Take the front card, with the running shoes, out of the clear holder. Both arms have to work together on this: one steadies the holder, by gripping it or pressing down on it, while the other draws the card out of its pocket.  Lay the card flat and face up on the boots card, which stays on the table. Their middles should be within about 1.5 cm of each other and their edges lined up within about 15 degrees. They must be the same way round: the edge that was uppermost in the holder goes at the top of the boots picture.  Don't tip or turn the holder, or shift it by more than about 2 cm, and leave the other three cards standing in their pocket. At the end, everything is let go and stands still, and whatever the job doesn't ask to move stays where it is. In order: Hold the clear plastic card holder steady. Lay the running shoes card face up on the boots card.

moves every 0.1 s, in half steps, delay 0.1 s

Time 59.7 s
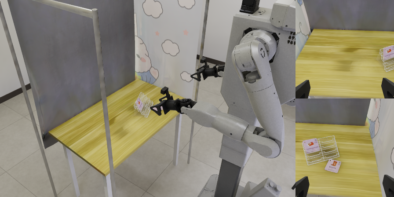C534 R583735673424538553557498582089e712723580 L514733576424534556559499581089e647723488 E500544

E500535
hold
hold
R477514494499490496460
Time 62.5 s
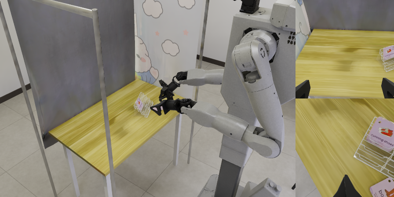C534 R523782660430569482471497596000e664727639 L514733576424534556559499581089e647723488 E500558

R476512500501492497500
R477504499501494497500
R480502499501494497500
R483504497
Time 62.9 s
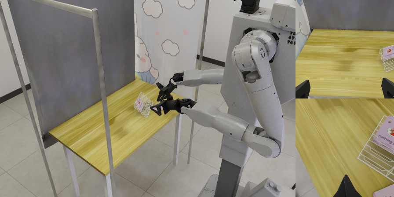C534 R520785660433571478466498594000e658725641 L514733576424534556559499581089e647723488 E500558

R485506496500494500500
R485506496499494498500
R486504497
R488496501
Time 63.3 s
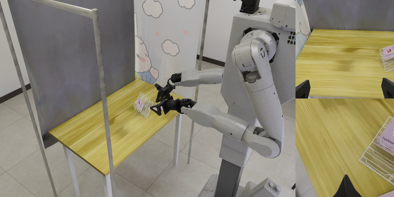C534 R518787659435572475463499593000e655724642 L514733576424534556559499581089e647723488 E500558

R493494497
R498498497
hold
hold
hold
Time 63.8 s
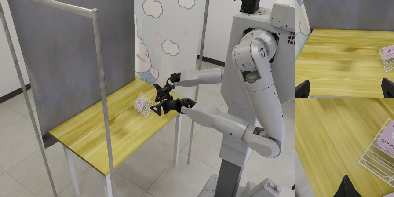C534 R517787659435572475463499593000e653724642 L514733576424534556559499581089e647723488 E500558

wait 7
L499498503e498498501
L499502516503500501500e492500503
L497506531504500499500e482504505
L497514548506500498500e472510509
L493516561509500499500e463512513
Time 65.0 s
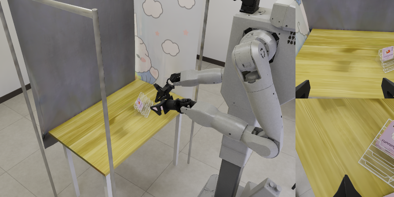C534 R517787659435572475463499593000e653724642 L514734580424533556559498581089e645724488 E500558

L493520571509498499500e456514514
L496526578509498499500e447516515
L499530586508498497500e444516517
L500536585507498495500e438516519
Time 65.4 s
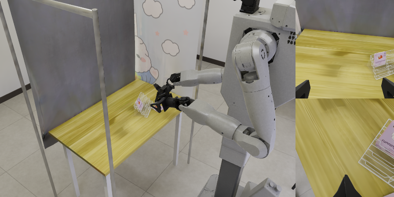C534 R517787659435572475463499593000e653724642 L514740594424531557557491581089e636727491 E500558

L503540585507496495500e433514519
L505544581502496496500e430512519
L506552576499496496500e429510520
L507554566498494497500e428508518
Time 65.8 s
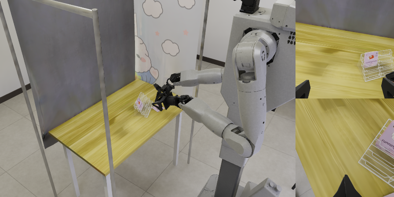C534 R517787659435572475463499593000e653724642 L517749612423532556554486583089e624730495 E500558

L506558554495492496500e428506518
L505560543493492497500e429502517
L500560532492492498500e429500517
L496560519489490498500e433498515
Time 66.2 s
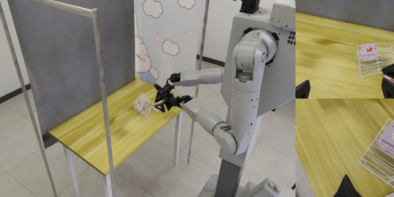C534 R517787659435572475463499593000e653724642 L520763622422537550549487586089e611732498 E500558

L494558509487490499500e437496514
L491550501488490501500e443494513
L489546495488490501500e449494511
L488540489490492502500e456494511
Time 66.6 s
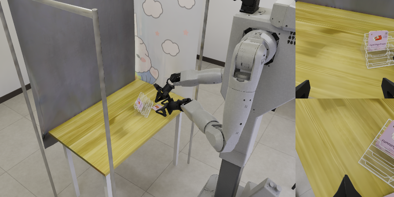C534 R517787659435572475463499593000e653724642 L521775624419542541542494590089e600732501 E500558

L486530490491492504500e464494508
L488520489492494503500e473494507
L491510494e483494504
L493500497e494496502
